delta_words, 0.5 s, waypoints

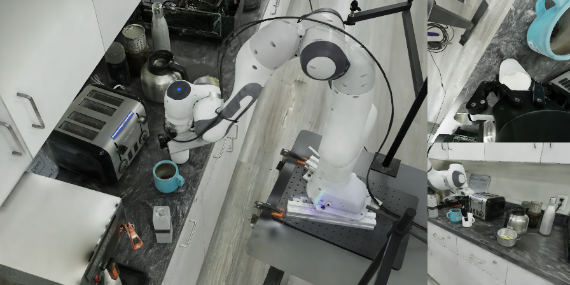R -123 1257 981, -6 99 16, -94 -1 -33, 72. Camera 1315, 0 78 62, 100 0 0

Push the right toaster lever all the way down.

R right 2 up 1 tipaway 0 open 16
